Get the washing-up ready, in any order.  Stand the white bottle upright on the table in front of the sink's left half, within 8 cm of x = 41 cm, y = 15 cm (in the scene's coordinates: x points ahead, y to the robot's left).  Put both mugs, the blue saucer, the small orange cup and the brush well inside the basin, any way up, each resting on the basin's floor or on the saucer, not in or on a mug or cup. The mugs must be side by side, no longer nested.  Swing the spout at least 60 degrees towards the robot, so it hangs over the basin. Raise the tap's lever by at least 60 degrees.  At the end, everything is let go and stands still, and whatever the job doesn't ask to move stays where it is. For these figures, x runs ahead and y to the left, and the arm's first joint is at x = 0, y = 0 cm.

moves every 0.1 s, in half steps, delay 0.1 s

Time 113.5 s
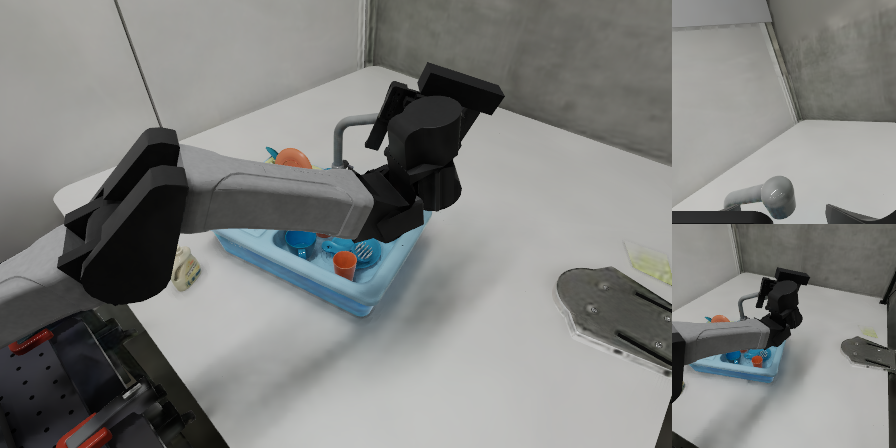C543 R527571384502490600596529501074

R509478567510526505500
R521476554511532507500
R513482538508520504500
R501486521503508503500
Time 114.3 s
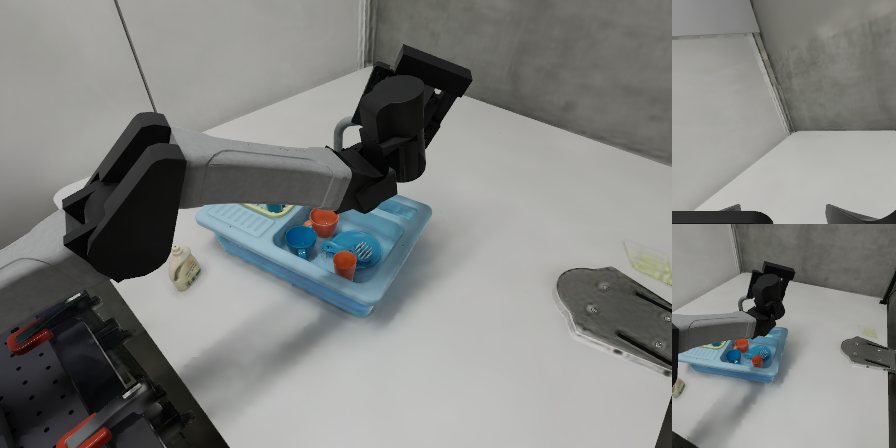C543 R523569397509487599595531495074

R461496463496464482500
R469496454496466476500
R472502457495468468500
R472506463496468459500
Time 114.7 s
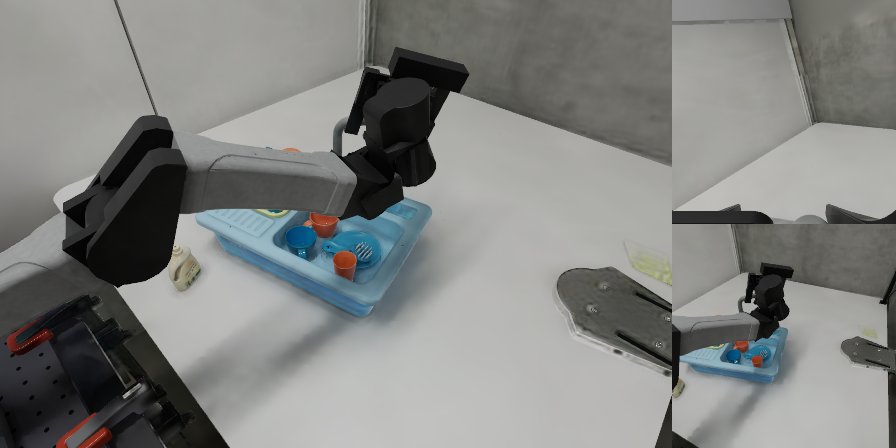C543 R518570393492490599597524511074

R472506468498468452500
R472508470501468449500
R474506482502472453500
R476504494504476458500
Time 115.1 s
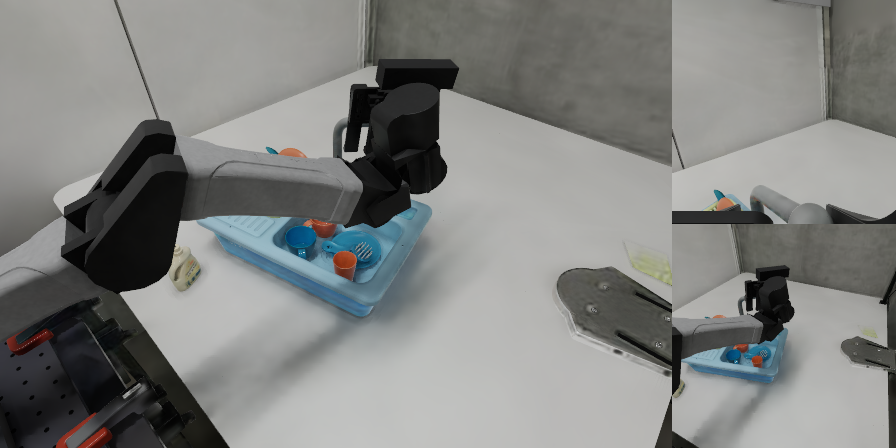C543 R515572388477494597597505524074

R477500500504484471500
R477498500503492484500
R471494496501496496500
R469488490499498503500
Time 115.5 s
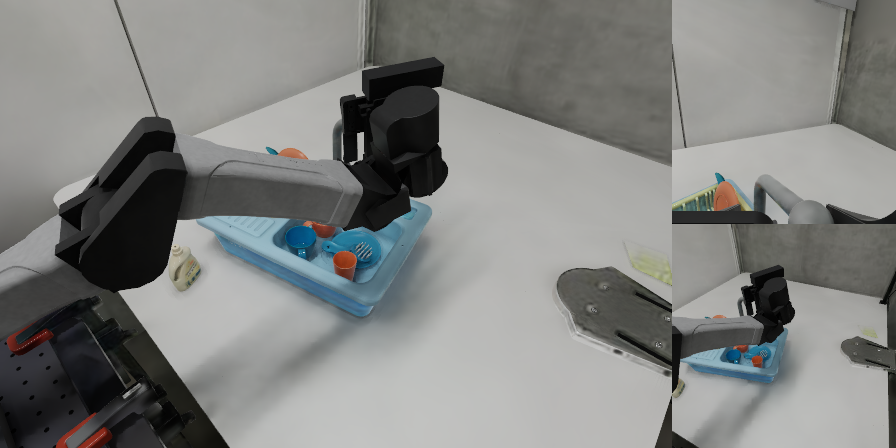C543 R513573386471496596596492528074

R468486492498502505500
R468486494496504508500
R471488497498510507500
R473490503498514507500
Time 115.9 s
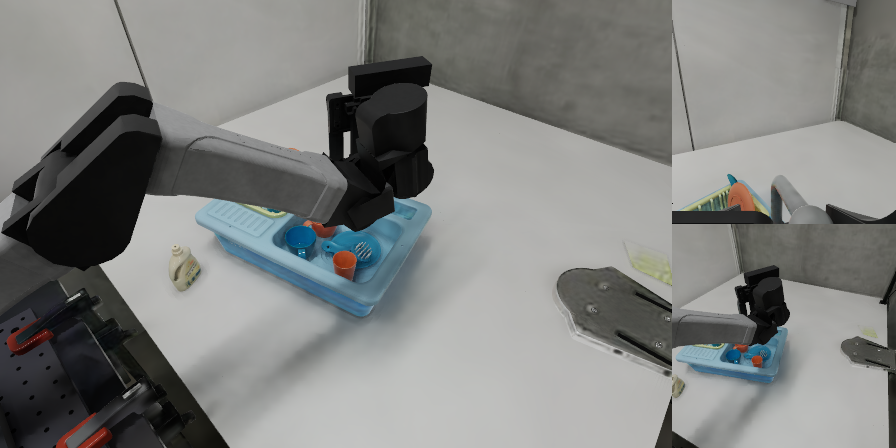C543 R508572383472497596596497527074

R473490508498518507500
R472490512500520506500
R474494516501524504500
R476498517503528501500
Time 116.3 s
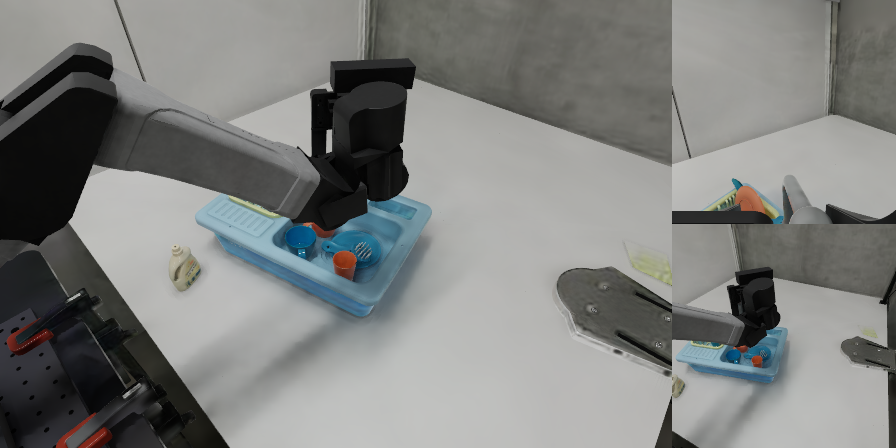C543 R504571382481497598598503519074

R479502518502530499500
R481506517502534499500
R481508519501538497500
R483510519501542497500
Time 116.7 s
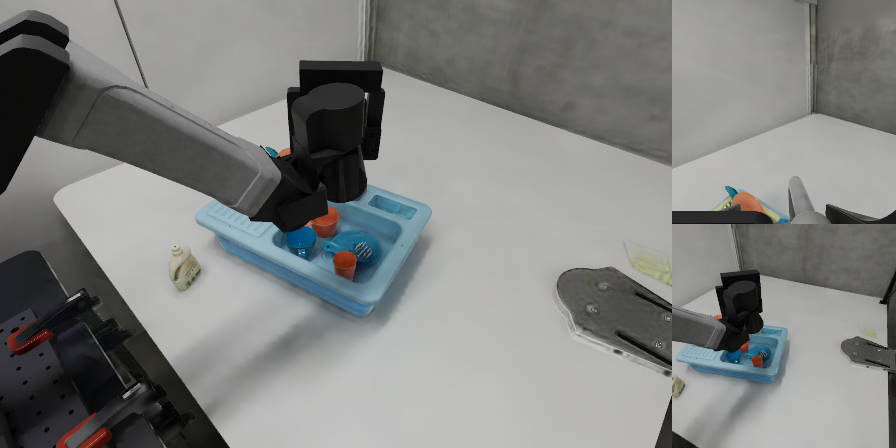C543 R499572382494497600600503506074

R484514521499548498500
R486516520500552500500
R490516520500556500500
R494516519502558499500
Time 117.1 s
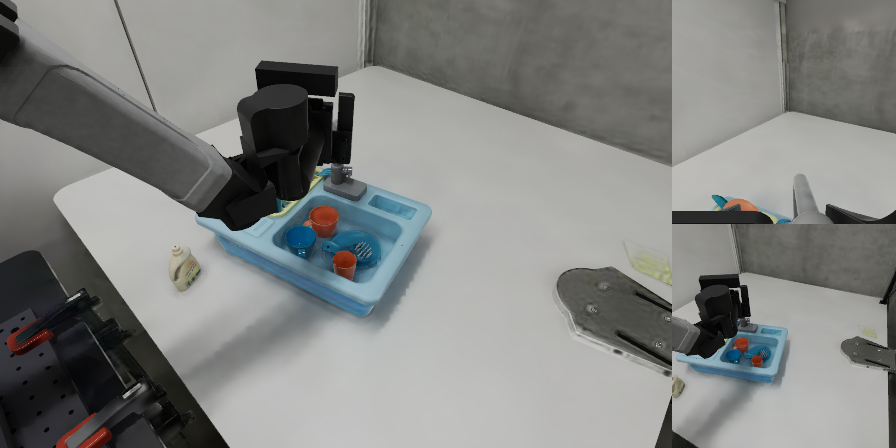C543 R493574385517498599599502483074

R506512511502546499500
R514508504500530500500
R531506487500520500500
R540502475500512500500
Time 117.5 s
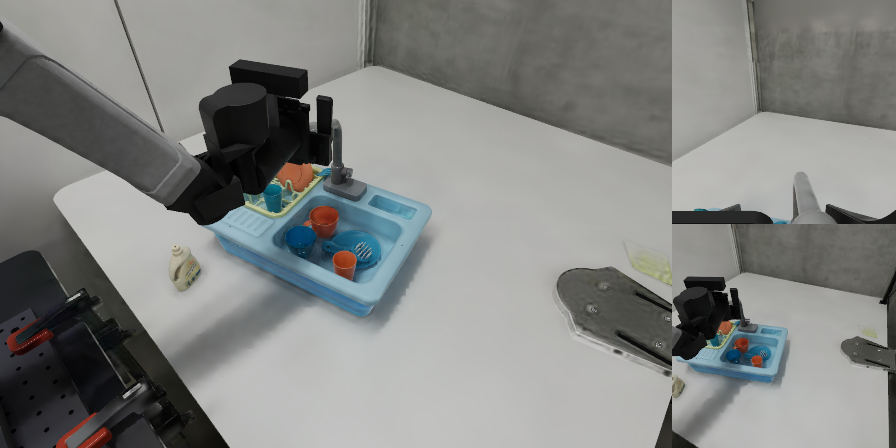C543 R491575387534498594594501466074

R524504453498508501500
R511506435496506501500
R499506430496504501500
R495502457
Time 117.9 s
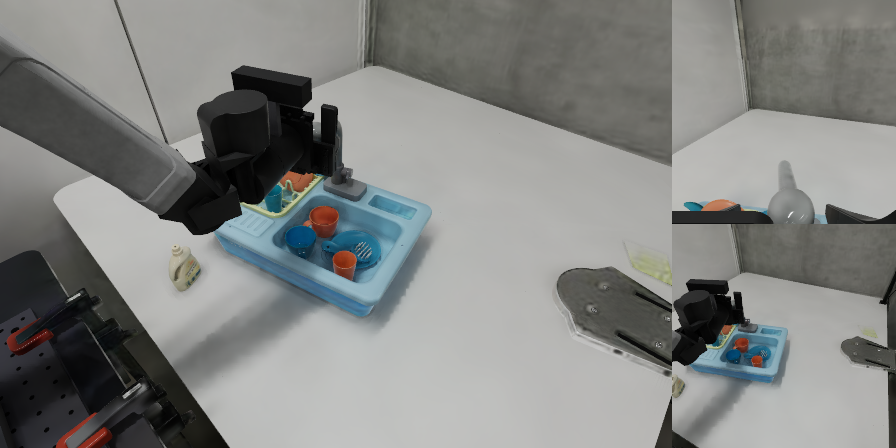C543 R493576380538500592592502462074

R493500469
R492504471500498500500
R494506466
R497502469497500499500
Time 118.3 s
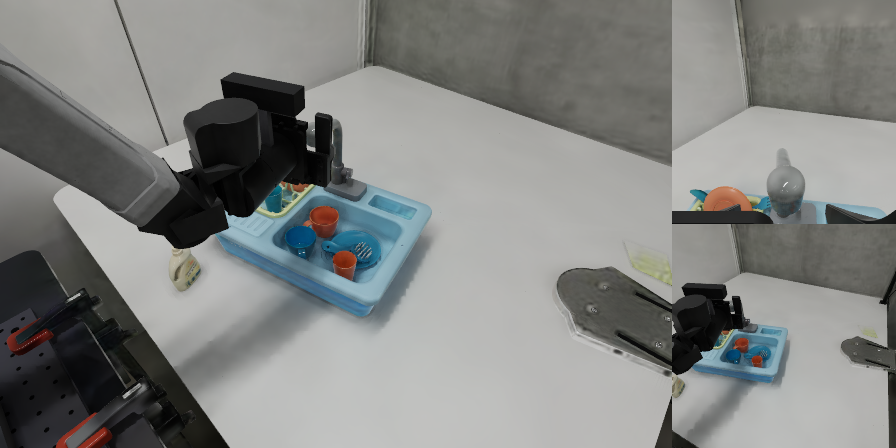C543 R492576375538501593593502462074

R499500475
R499500479
R499506479
R498510477
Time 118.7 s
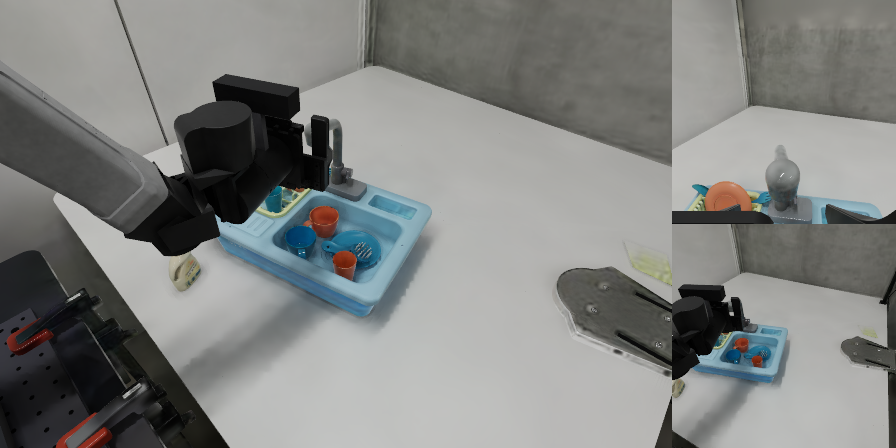C543 R491575371538501593593501462074

R498508477
R501504485
R503500490
R504500494
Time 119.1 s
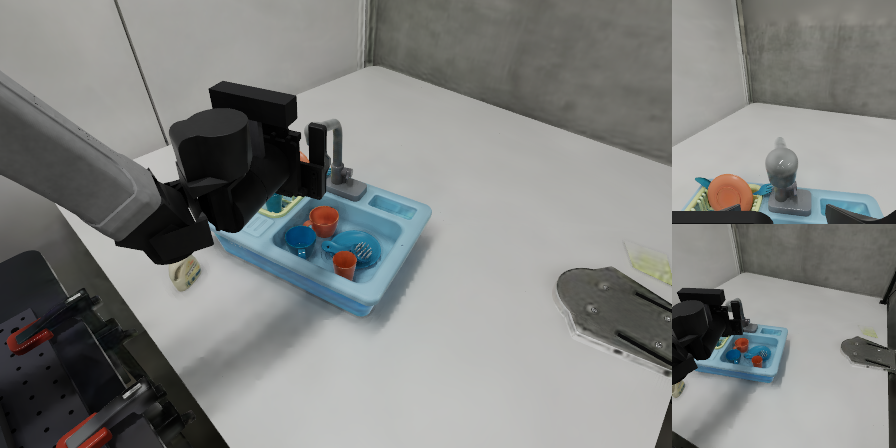C543 R490576369538502593593502462074

R504502494
R504502494
R504502494
R505504496
R503504497
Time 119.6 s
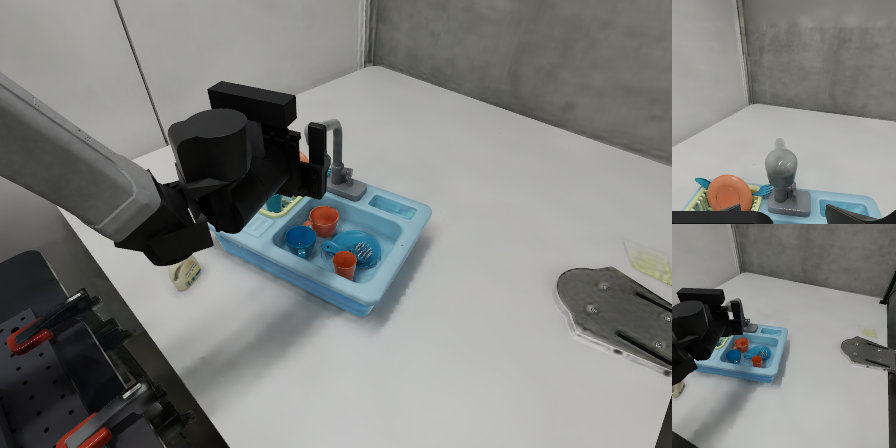C543 R490576368538502593593501462074

R502504499
R502506499
R500504500
R500506500
R500504500
R500504500
R500506500
R500506500
R500504500
R500506500
R500504500
R500504500
R500504500
R500504500
R500504500
R500504500
R500504500
R510512499500504519493
R520522495503508533493
R530522496507510544494
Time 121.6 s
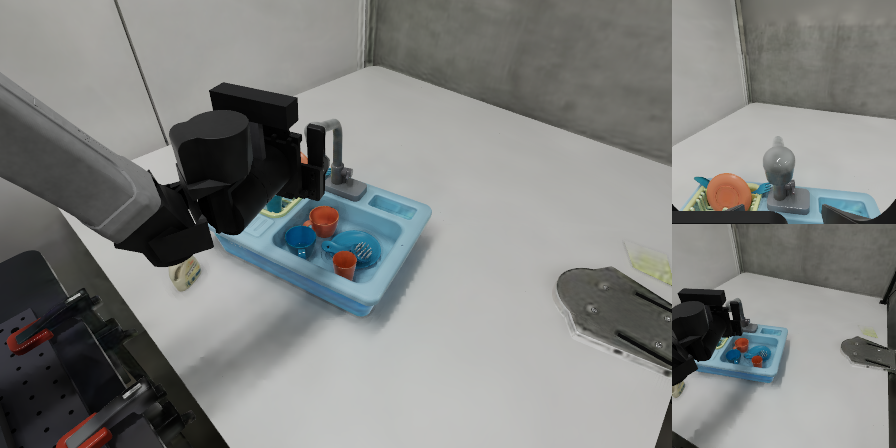C543 R490577367538504592592504462067

R540514499510512547495
R543512502512514551491
R543510502514514550495
R543510502514516552492
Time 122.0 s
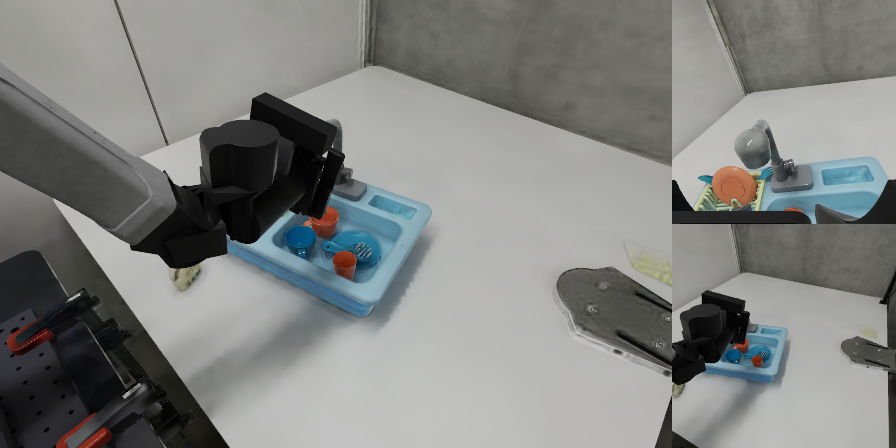C543 R494583365541513590586527457054

R543512502514516552495
R544512504514516552492
R542512504514516552495
R541510507514514552492
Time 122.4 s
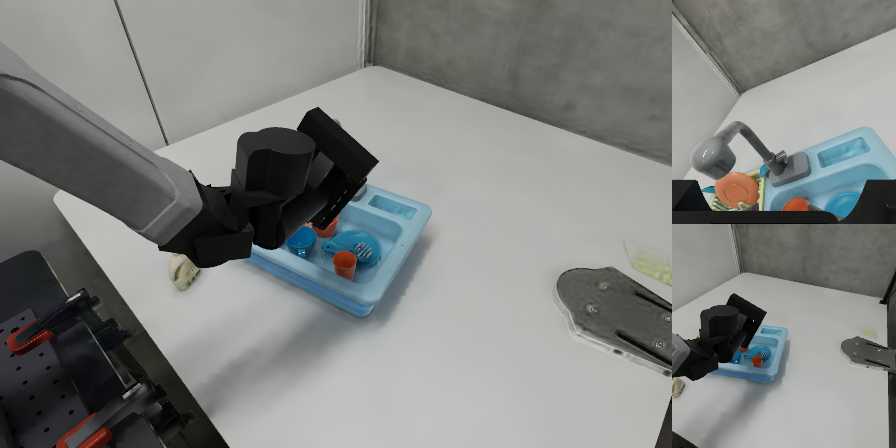C543 R499587364542521588573550453041

R539510509512514553494
R538508512514514550492
R535508515514514550495
R535510520514514550493
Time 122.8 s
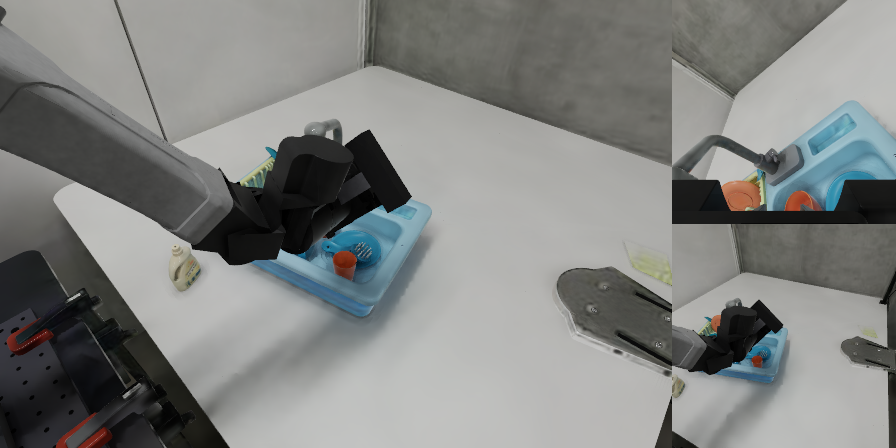C543 R503591364542530586552569450027

R536514523514514550500
R542520534516516550500
R543526542516518550500
R541530555514520552500
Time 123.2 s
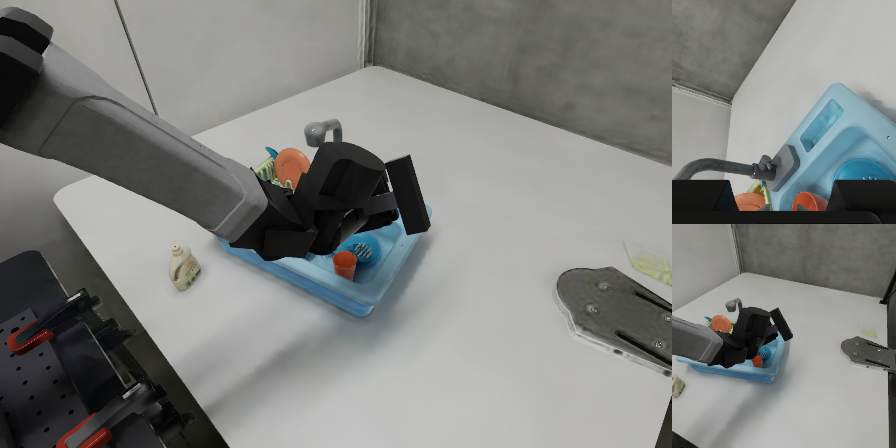C543 R508596367539537584529582450022

R536530566512520553500
R539526573514522550500
R533526586514522550500
R526526586513520548500
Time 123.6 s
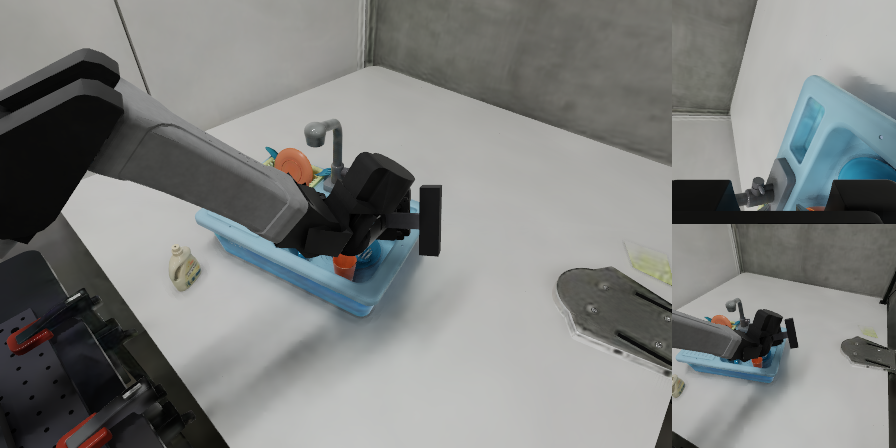C543 R514603374536543583502588453022

R523526581510520545500
R516516558507516531500
R503504550506508517500
R491496546503504509500
